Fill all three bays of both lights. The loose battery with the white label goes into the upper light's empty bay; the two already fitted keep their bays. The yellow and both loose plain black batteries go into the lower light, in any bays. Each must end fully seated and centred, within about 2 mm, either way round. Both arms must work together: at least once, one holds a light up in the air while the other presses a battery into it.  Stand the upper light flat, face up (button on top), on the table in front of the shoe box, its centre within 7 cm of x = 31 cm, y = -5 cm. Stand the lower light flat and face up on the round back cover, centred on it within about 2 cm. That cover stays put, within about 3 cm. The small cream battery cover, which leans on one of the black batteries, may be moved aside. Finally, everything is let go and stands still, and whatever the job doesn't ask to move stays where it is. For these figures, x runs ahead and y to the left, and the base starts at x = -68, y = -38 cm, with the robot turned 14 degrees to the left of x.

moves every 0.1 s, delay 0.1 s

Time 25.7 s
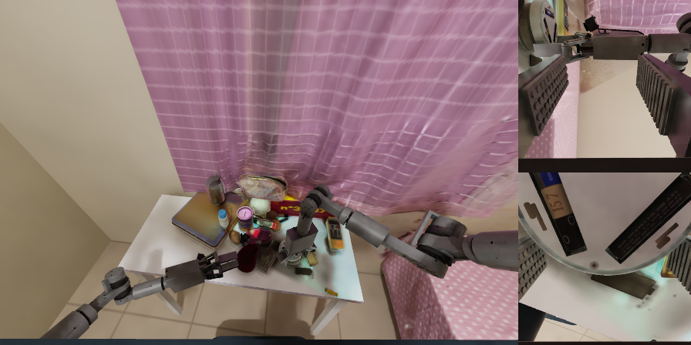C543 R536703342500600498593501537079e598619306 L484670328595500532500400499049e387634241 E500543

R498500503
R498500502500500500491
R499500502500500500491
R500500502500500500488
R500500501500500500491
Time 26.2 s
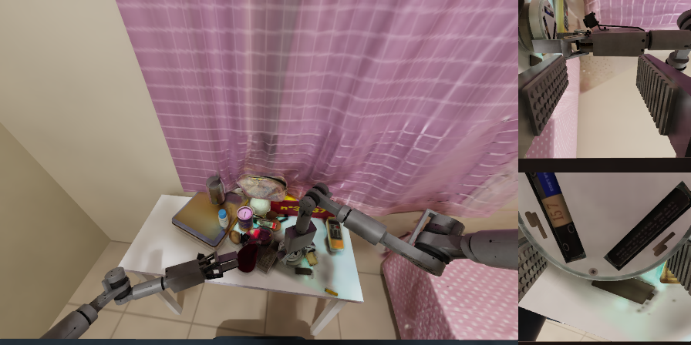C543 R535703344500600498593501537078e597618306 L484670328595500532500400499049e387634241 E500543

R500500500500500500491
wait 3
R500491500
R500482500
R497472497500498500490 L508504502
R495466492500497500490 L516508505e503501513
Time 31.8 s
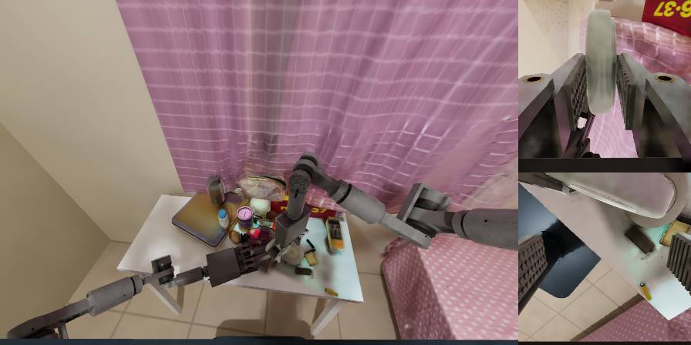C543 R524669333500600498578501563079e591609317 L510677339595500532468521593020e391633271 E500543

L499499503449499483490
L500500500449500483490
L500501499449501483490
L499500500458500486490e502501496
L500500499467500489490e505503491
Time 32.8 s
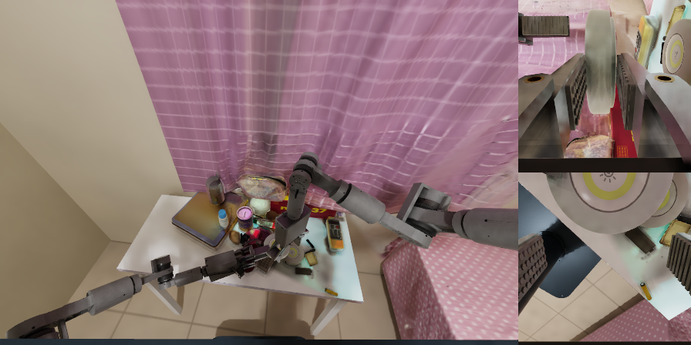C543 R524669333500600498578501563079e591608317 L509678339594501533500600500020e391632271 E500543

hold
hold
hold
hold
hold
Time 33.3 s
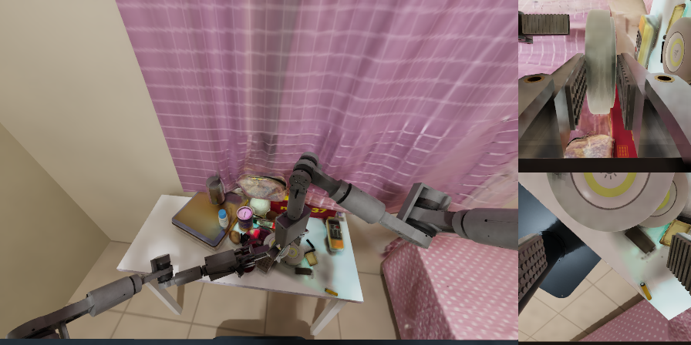C543 R524669333500600498578501563079e591608317 L509677339594500533500600500020e391633270 E500543

R497501506
R494502512501500501500
R496501508
hold
hold
hold
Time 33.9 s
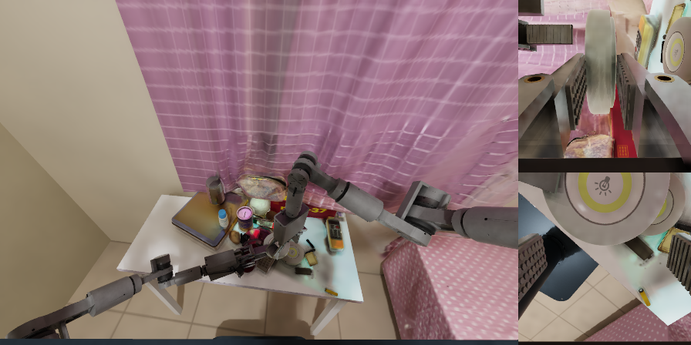C543 R523670336500600498578501562079e591608318 L509677339594500533500600500020e391633270 E500543

R504508497499497500500
R507517494499493499500
R505522497500496499500
R501523500
R497516504
R494507506
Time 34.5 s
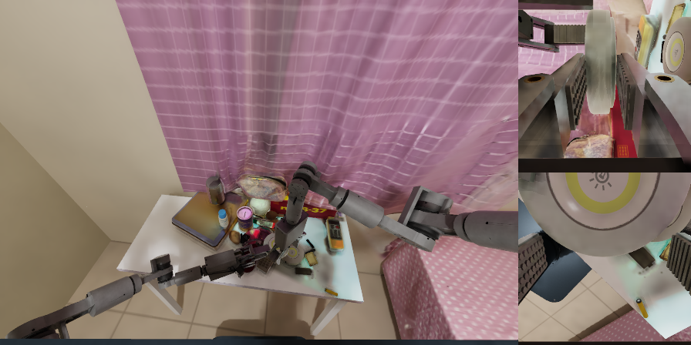C543 R524679336500600498575501566079e592610316 L509677339594500533500600500020e391633270 E500543

R494502506
R494500506
R496499504
R497499503
R498500502500500500491
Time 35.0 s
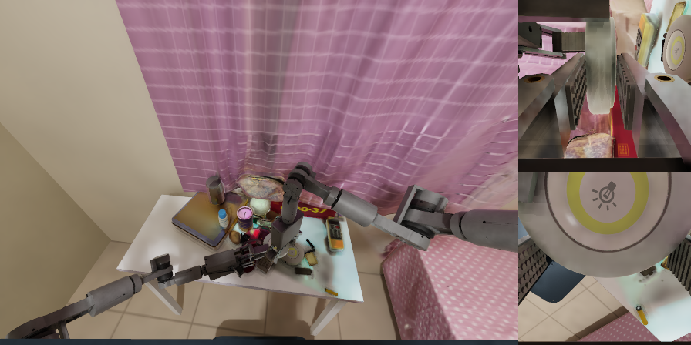C543 R522680338501600498574501567079e590609316 L509677340594500533500600500020e391633270 E500543

R499500500500500500491
R500499500500500500488
R500499500500500500491
R500500501500500500491
hold
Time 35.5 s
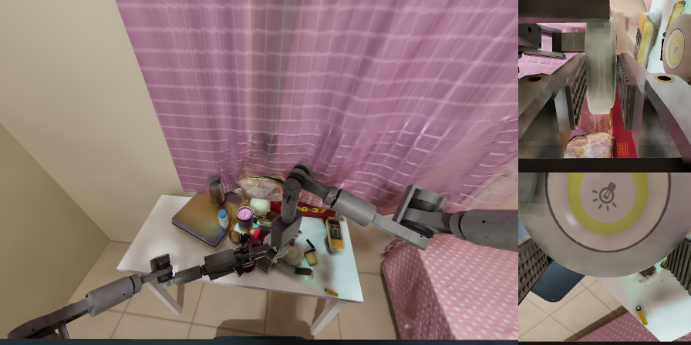C543 R522680338501600497574501567078e589609316 L509677340594500534500600500020e391633270 E500543

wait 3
L500500500500500500527
L500500500500500500527
L500499500500500500524
L500500500500500500508
hold
hold
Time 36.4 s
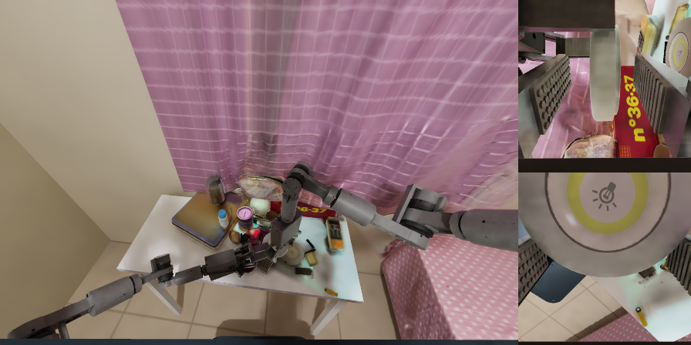C543 R522680338501600498574501567078e590609316 L509677339594500533500600500045e391633270 E500543

hold
L494500498
L488500496
R508502508500501500490 L480501493
R517503518500503500490 L475500492
R527506529500504500490 L478501493e488500483
R533508536500504500490 L482501494e492501484
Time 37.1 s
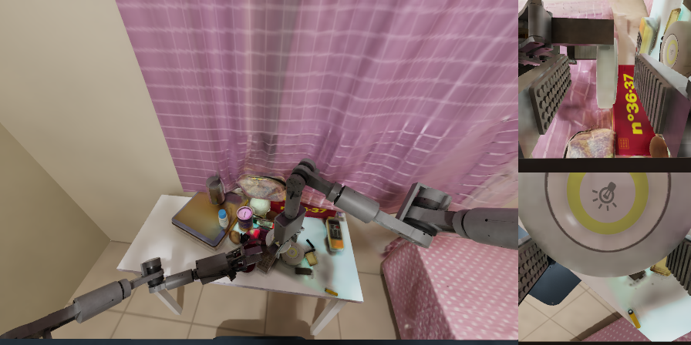C543 R526681344500600498576501565078e592608318 L502677336595499532501600500045e386633266 E500543

R535513537500505499490 L488499497
R535517537500505500490 L492500498
R534522534500505500490 L496500499
R532526533500506499490
R527529529500505499490
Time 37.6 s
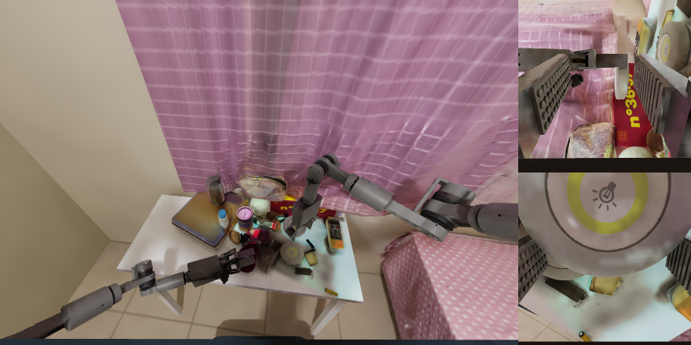C543 R543690363500600498581501558078e601606320 L497676334595499532501600500045e383633262 E500543

R524530524499504500490
R517530516
R510530510
R505523506
R502514502
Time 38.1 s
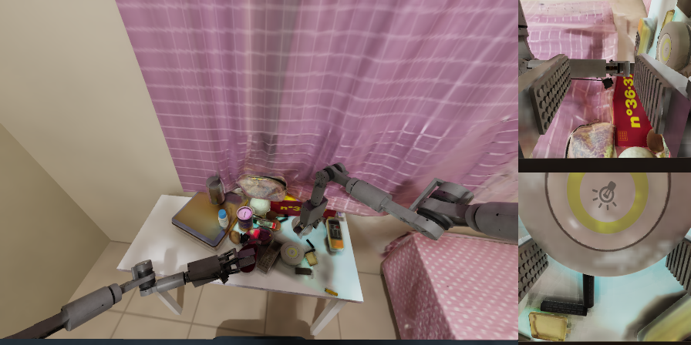C543 R553706373500600497584501554078e599605321 L497676334595499532501600500045e383633262 E500543

R501508501
R500505500
R500503500
R500502500
R500501500500500500514
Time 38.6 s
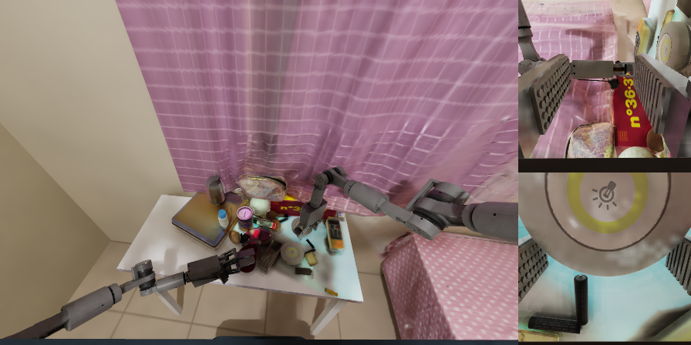C543 R553710374500600497584501554078e597605321 L497676334595499532501600500045e383633262 E500543

hold
hold
hold
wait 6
R502498497
R504497493
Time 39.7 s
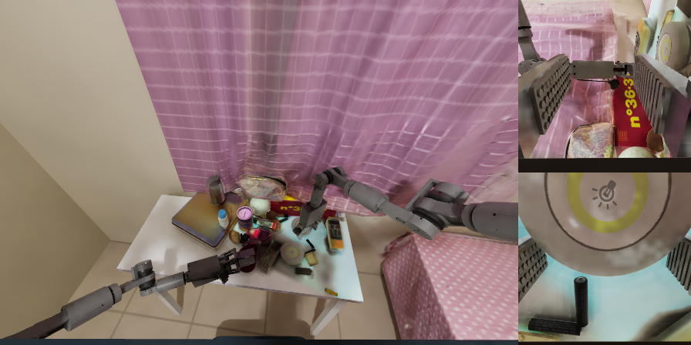C543 R553710374500600498584501554078e597605321 L497676334595499532501600500045e383633262 E500543

R503488494501499500500
R502479497500498500500
R496478492500489500500
R491477487501481500500
R489483481500476500500
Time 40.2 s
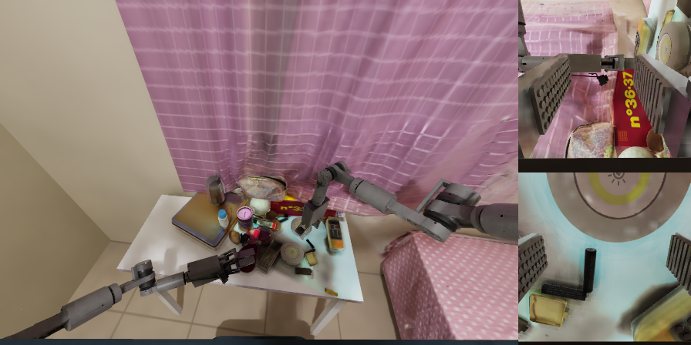C543 R553701370500600498577501563078e603606320 L497676334595499532501600500045e383633262 E500543

R489488480500474500500
R488488478500473500500
R487488478500472500500
R487489478501472500500
R487489479501473500500
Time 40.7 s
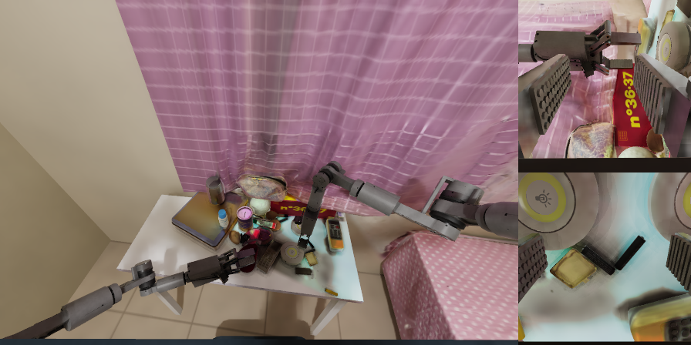C543 R546694358501600498536501593078e607605320 L497676334595499532501600500045e383633262 E500543

R489491482500478500500
R491493486500483500500
R495499493500490500500
R498504497500495500500e497505496
R500503499e498505496
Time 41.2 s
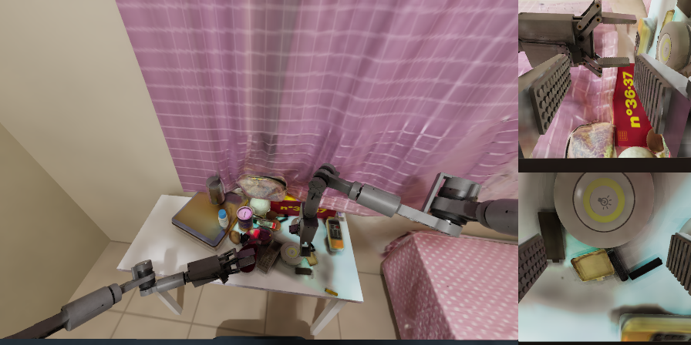C543 R541691350501600499505501600078e607604321 L497676334595499532501600500045e383633262 E500543

R499501499
hold
hold
R506509501500496500500
R511519502500492500500
R513530501500492500500
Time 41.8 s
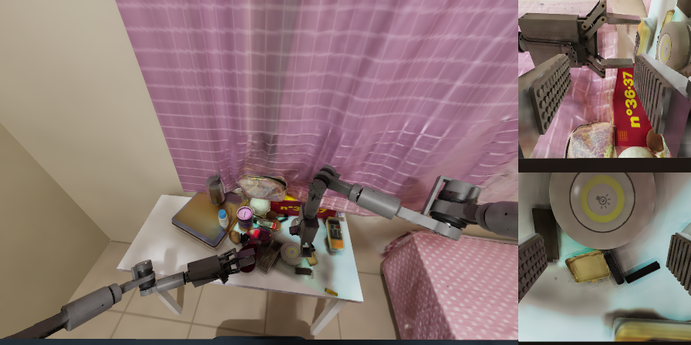C543 R542694351501600499499501600078e607606320 L497676334595499533501600500045e383633262 E500543

R514540501500492500500
R508529499499495500500
R501514498
R496507499
R494502499
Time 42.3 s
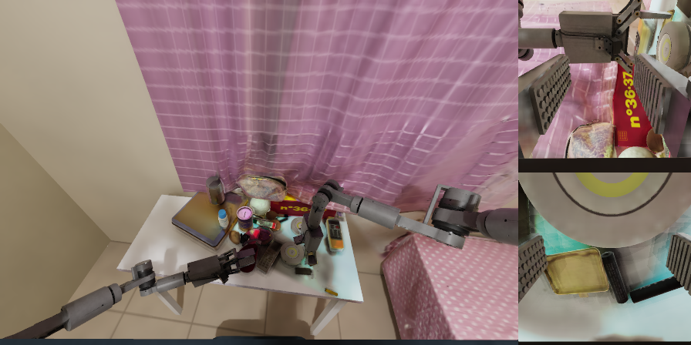C543 R547708351501600499490502599078e608609317 L497676334595499532501600500045e383633262 E500543

R497501499
hold
hold
hold
R497499501
R495499502501501500500
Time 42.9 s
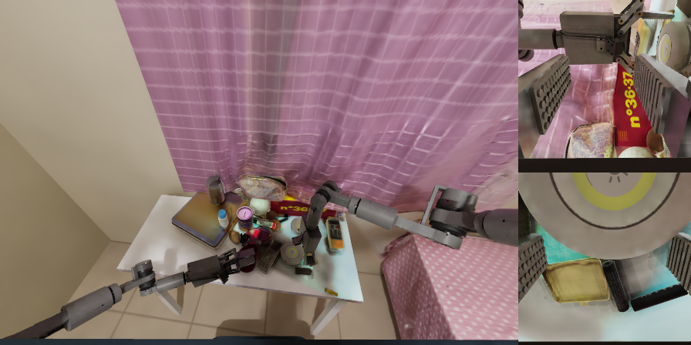C543 R545709351501600498489502599078e607609316 L497676334595499532501600500045e383633262 E500543

R494499502
R495500500
R495500499
R496500500
R496500500
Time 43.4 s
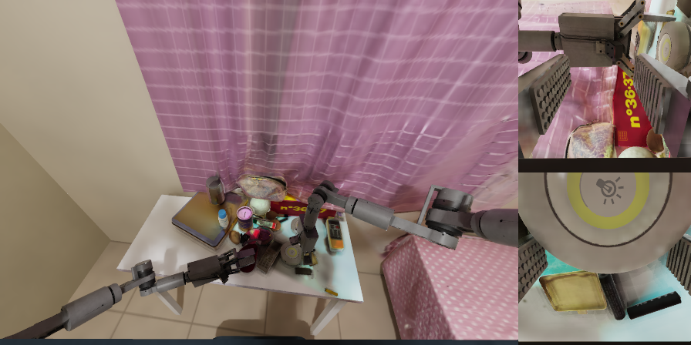C543 R543708351501600499490501599078e605609317 L497676334595499532501600500045e383633262 E500543

R496500500500500500491
R497499500500500500491
R499499500500500500489
hold
hold
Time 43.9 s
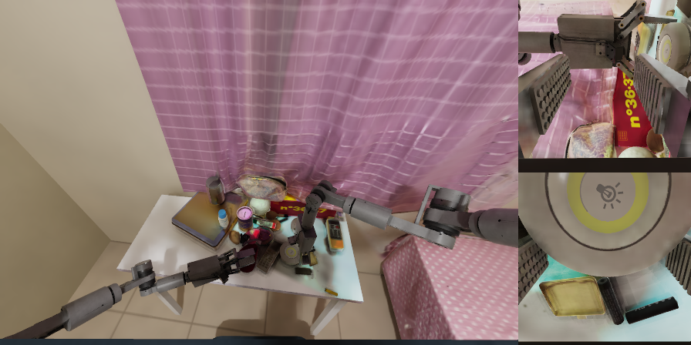C543 R542708351501600499490501599077e604609317 L497676334595499532501600500045e383633262 E500543

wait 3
R500490500
R499479500
R495467497500499500490 L503500498
R492458493500497500490 L505500497
R483457488501495500490 L508500499
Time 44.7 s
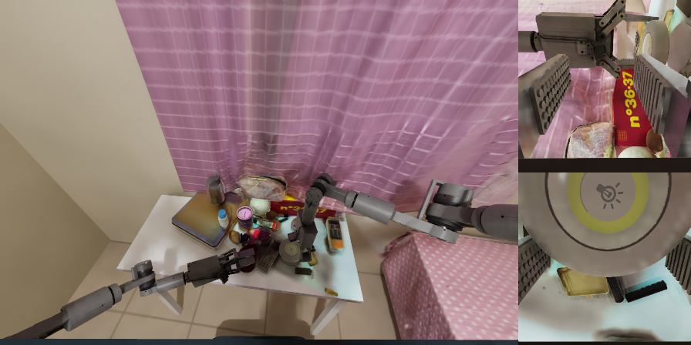C543 R540698350501600499489501599077e605606319 L497676334594499533501600500045e383633262 E500543

R476457484501494500490 L511500500
R474466484500495500490 L511500501
R477477488500496500490 L509499502
R482487492500497500490 L506499502
R486493495500498500490 L504499501
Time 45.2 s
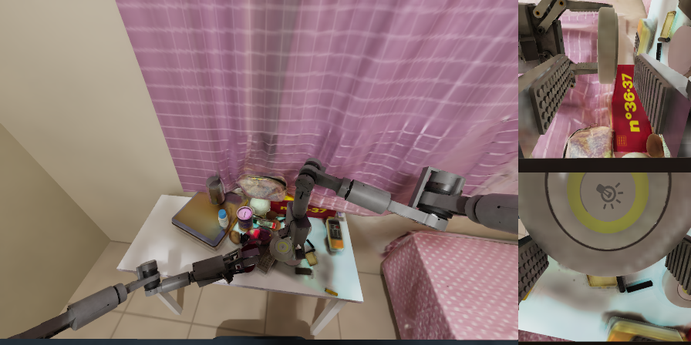C543 R529680343502600499481501598077e599602323 L501677334594500533501600499045e386633263 E500543

R493497498
R498499499
hold
hold
L508499502
L516498504
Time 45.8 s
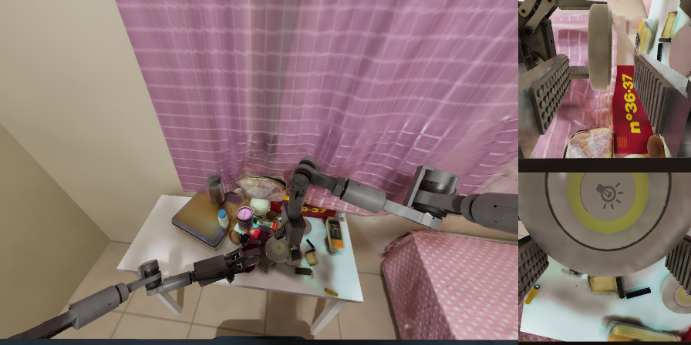C543 R526679342501600499480501598077e597601324 L502677335594500533501600499045e386633263 E500543

L517498505
L515498505
L510499503
L506500502
L503500501500500500460
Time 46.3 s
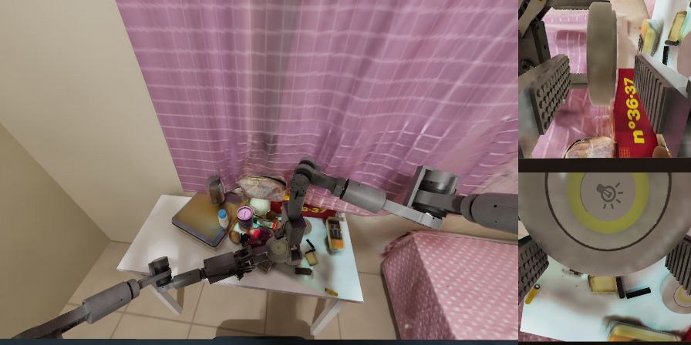C543 R527679342501600499480501598077e597601324 L509676337595500533501600499045e392634266 E500543

L501499500500500500460
L500500500500500500467
L500500500500500500481
L500500501500500500481
L500500500500500500481
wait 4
R500500500500500500514
R500500500500500500505
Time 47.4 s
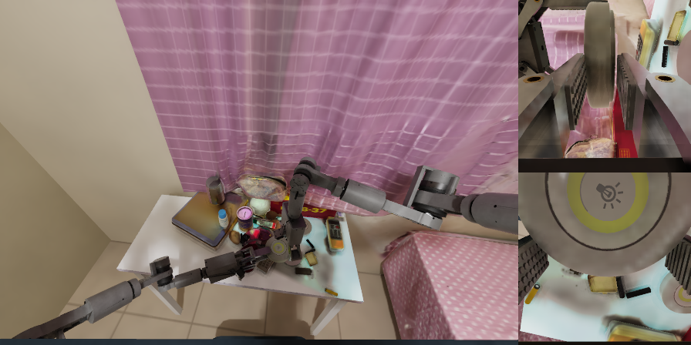C543 R527679342502600499480501598077e597601324 L510677337595500533500600500021e392634266 E500543

hold
hold
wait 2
R511500502500499500500
R523501504
R536503497500491500500 L500500500513500504490
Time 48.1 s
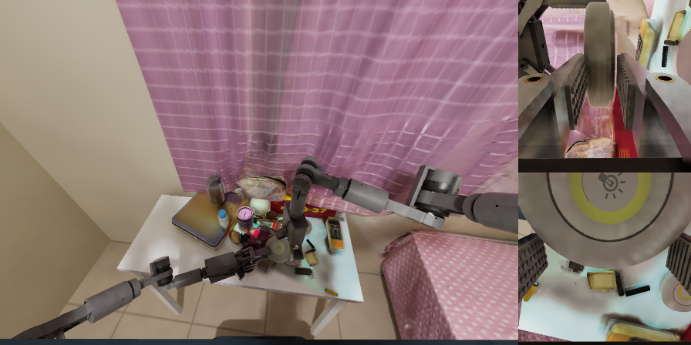C543 R528679342501600500479501598078e598601324 L510677337595500533500600500021e392634266 E500543

R544505489500483500500 L500500500526499509490
R545509480500478500500 L500499501539499513490
R541511473500475500500 L500499500548500516490
R539515469500474499500 L500499501550500517490
R537518466500474499500 L499499501551499517490
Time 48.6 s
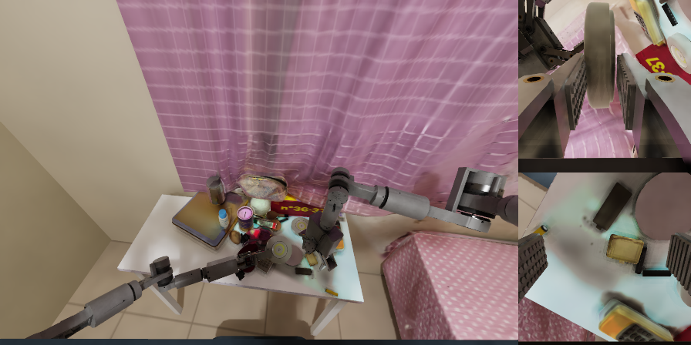C543 R550683333501600500444500583078e622600321 L510677337595500532479575562021e395635263 E500543

R533519466500474500500 L499500500550499517490
R533520466500473500500 L500500501551499517490
R526520474500478499500 L500499501551500517490e505501497
R518519482500483499500 L500499501551500517490e504500498
R509516491500488500500 L500499500551500517490
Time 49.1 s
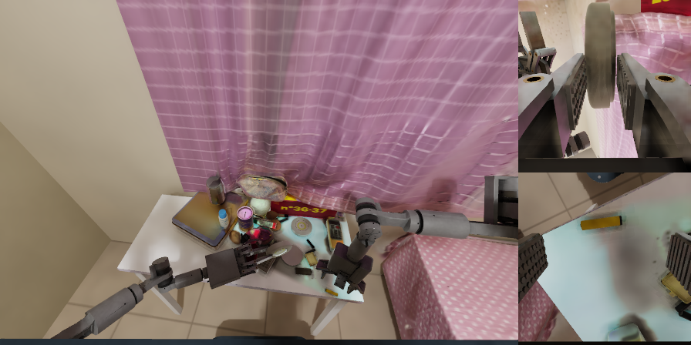C543 R565694317501600501413501549078e637598315 L510676337595500532468479593021e399635259 E500543

R503512497500493500500 L500500500550499517490
R501506500 L500499501551499517490
L500499501550500517490e504500499
L500499501542500514490e501500501
L500500500533500511490
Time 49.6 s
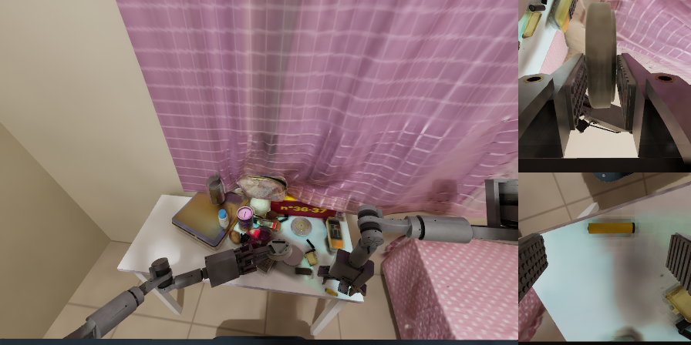C543 R567698316501600502409500541078e638599314 L510676337595500532490405531021e403636256 E500543

L500500500522500507490
L500500500513500504490
Re498496505 L500499500507500502490e495499503
Re498496505 Le493499504
hold
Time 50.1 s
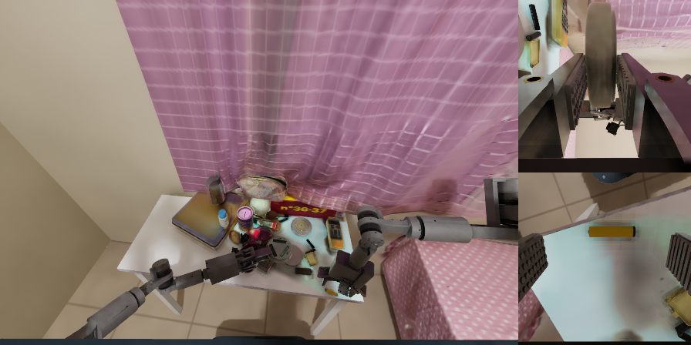C543 R567698315501600501408500540078e638599314 L511676336595499532499400500021e403636256 E500543

hold
hold
hold
R498506501499500500495
R497512501499500500495
R497513501499500500495
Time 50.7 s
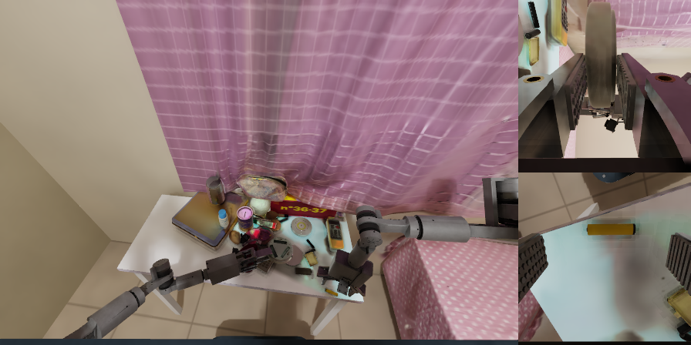C543 R567699316501600501409500541077e637599315 L511676336595500532499400500021e403636257 E500543

R497513500499501500491
R499515500500501500491
R499516499500500500491
R500511500499500500491
R500506500499500500493
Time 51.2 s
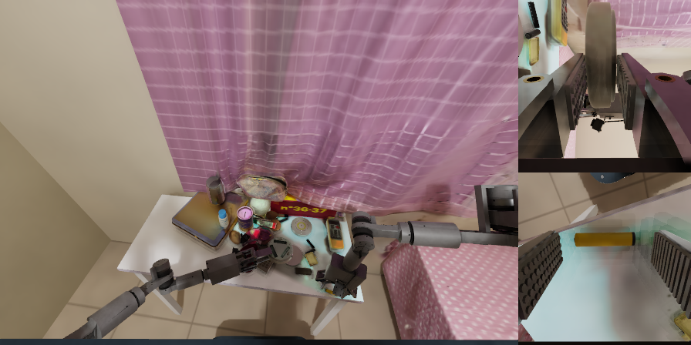C543 R566707317501600500409501542061e635602313 L511676336595500532499400500021e403636257 E500543

R500503500500500500491
R500500499500500500491
R500500500500500500491
R500500500500500500491
R500500500500500500493
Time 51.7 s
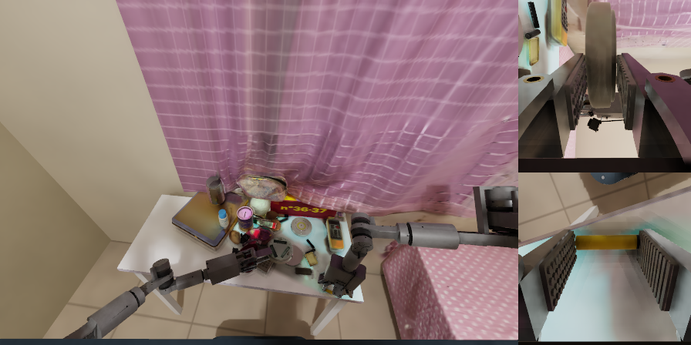C543 R566708316501600500409501542044e635603312 L511676336595500532499400500021e403636257 E500543

R500500500500500500495
R500500500500500500494
R500500500500500500506
hold
hold
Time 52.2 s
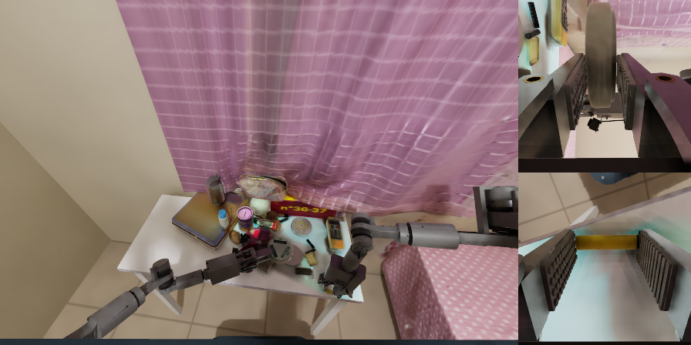C543 R566708316501600500409501542043e635602313 L511676336595500532499400500021e403636257 E500543

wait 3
R498487501
R496474501500502500500
R487462506501508500500
R478455511501513500500
R471452514501515501500
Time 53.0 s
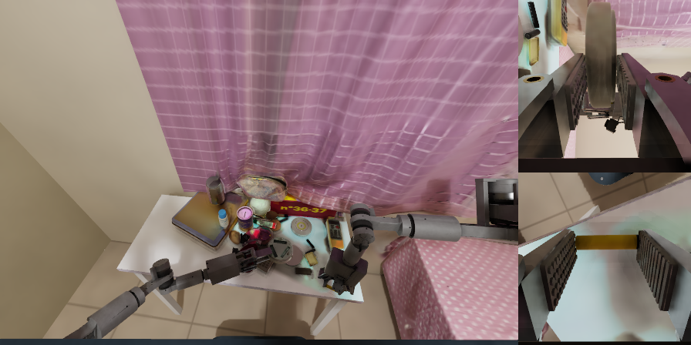C543 R563696317502600499413502549043e633599316 L511676336595500532499400500021e403636257 E500543

R470454514501516501500
R469455514501517501500
R468454514501518501500
R464463516500517500500
R460471518500517500500
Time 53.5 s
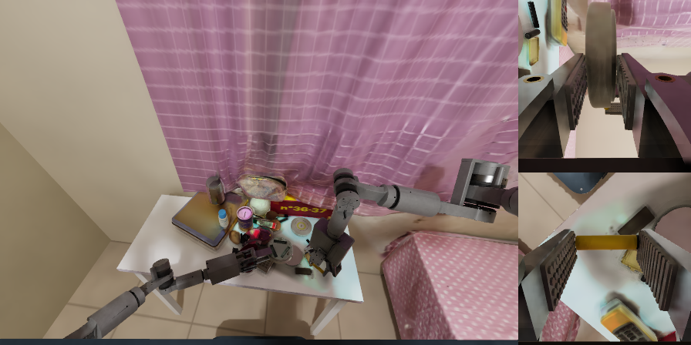C543 R547672324502600500434502575043e619596325 L511676336595500532499400500021e403636257 E500543

R455484519501517500500
R449494521501517501500
R447498521500517501500
R448499521500517500500
R466504510500510500500
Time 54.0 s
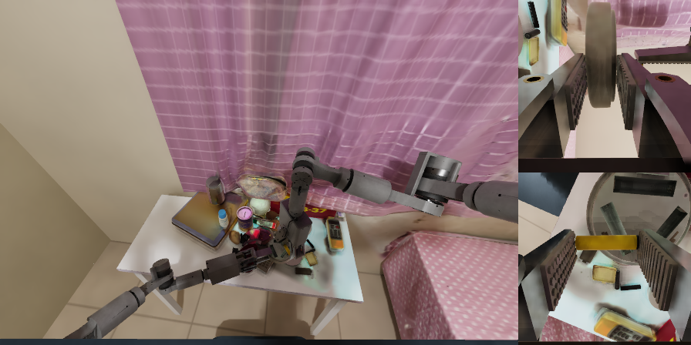C543 R526667334502600500459501591043e596595328 L511676336595500532499400500021e403636257 E500543

R485509497
R495509497
R497506498
R499503499
hold
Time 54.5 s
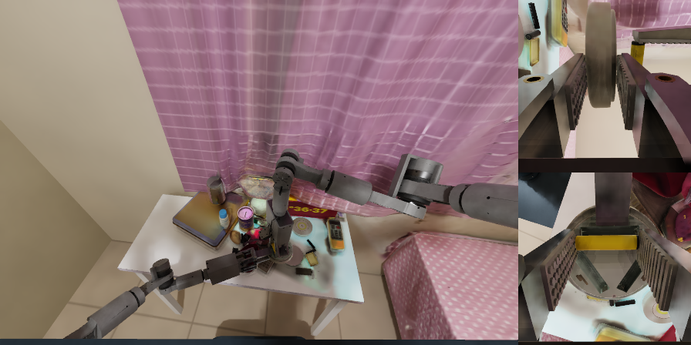C543 R515669337501600500468501595043e586595327 L511676336595500532499400500021e403636257 E500543

hold
hold
R500501501
R500502502499499500500
R501503502
R501503502500499499500
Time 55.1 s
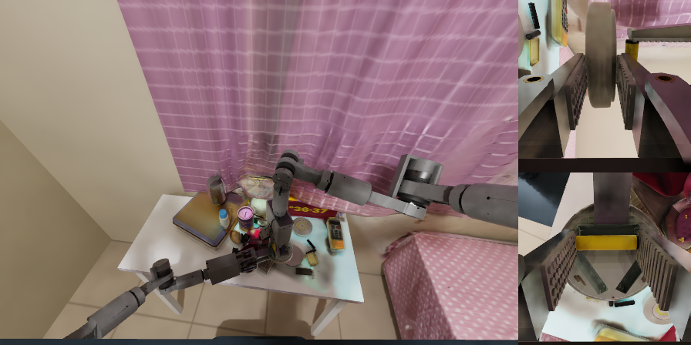C543 R515670337502600499467501594043e586596327 L511676336595500532499400500021e403636257 E500543

R500502502
hold
hold
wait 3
R499503500499499500504
R497505500
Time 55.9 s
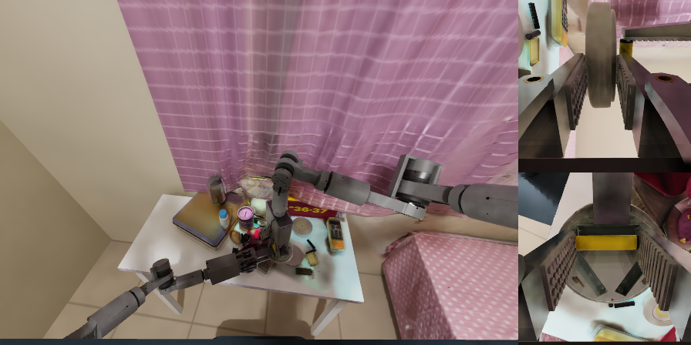C543 R515671337503600499466502594043e586596327 L511676336595500532499400500021e403636257 E500543

R497504500
R498502499
R499501499500500500514
R500500500500500500509
R500500500500500500506
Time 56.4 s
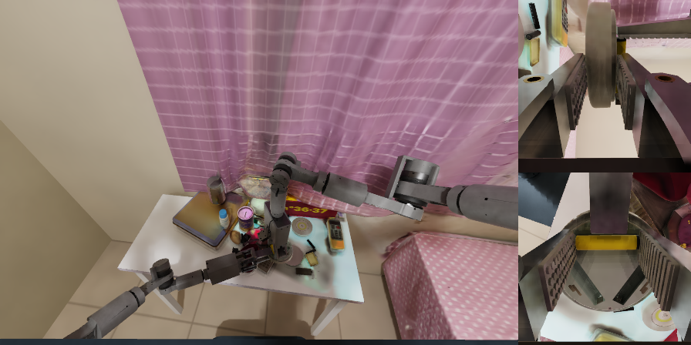C543 R514673337502600498465503594044e585596326 L511676336595500532500400500021e403636257 E500543

hold
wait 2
R500495500
R500490500
R501493501500500501485
R502496501500500501485
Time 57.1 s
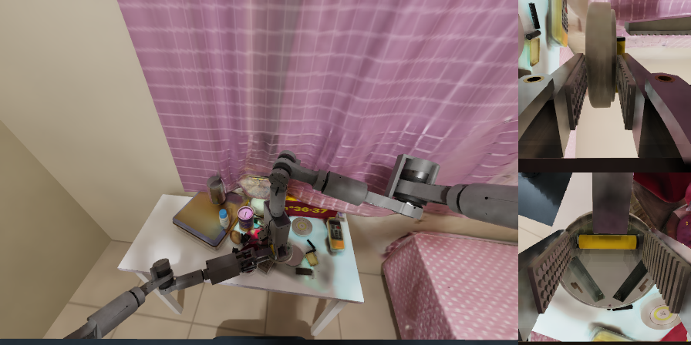C543 R514671337502600498464502593048e585595327 L511676336595500532500400500021e403636257 E500543

R502499501500501500487
hold
hold
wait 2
R500503501
R500506500
